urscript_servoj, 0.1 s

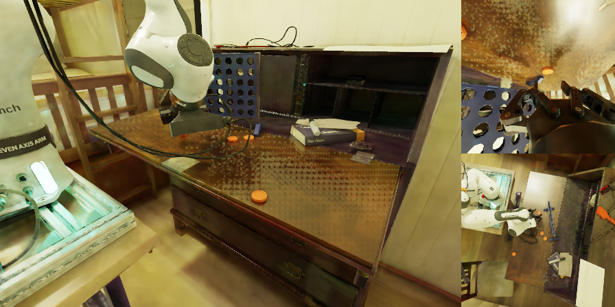R joints 63 -41 -105 -157 23 157 -124, 395 -73 39, 40 65 -65, -86 50 -3, 62. Camera -79 -630 269, 72 54 -43, 60 -80 -1
servoj([1.1001, -0.7186, -1.8278, -2.7472, 0.4003, 2.7436, -2.1635])
rq_move(74)

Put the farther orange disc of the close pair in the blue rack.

servoj([1.1168, -0.7470, -1.8558, -2.7192, 0.3818, 2.7137, -2.1886])
rq_move(75)
